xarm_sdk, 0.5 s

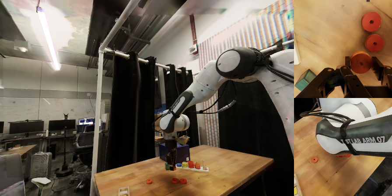R 568 68 62, -1 -1 -100, -62 79 0, 35. Camera -84 503 379, 90 -40 14, -40 -92 -5
arm.set_servo_cartesian([568.1, 67.6, 61.6, -179.9, -0.5, -142.0])
arm.set_gripper_position(365)

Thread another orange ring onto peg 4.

arm.set_servo_cartesian([567.6, -7.7, 77.7, -180.1, 0.0, -139.6])
arm.set_gripper_position(0)
